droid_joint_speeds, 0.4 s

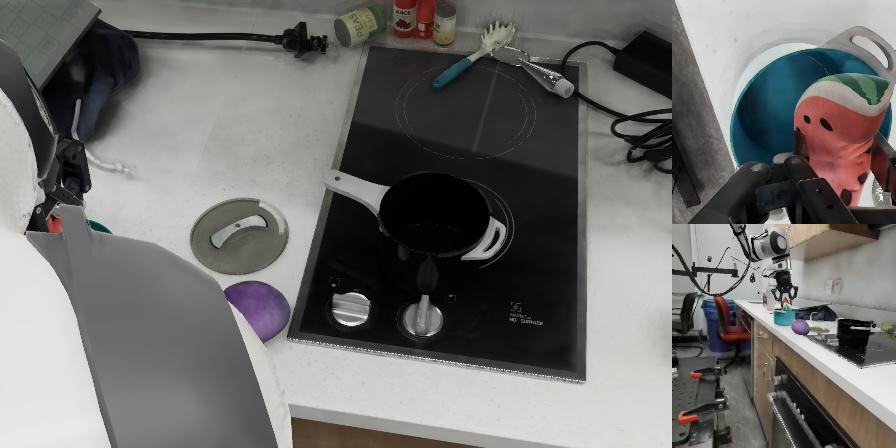R joints 28 14 4 -114 -12 134 143, 548 314 101, 17 -4 -99, 96 -22 17, 42. Camera 70 -61 755, 63 14 -76, 18 -98 -3

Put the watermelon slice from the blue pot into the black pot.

[0.00, -0.04, -0.01, 0.10, 0.04, -0.14, -0.03, 0.72]
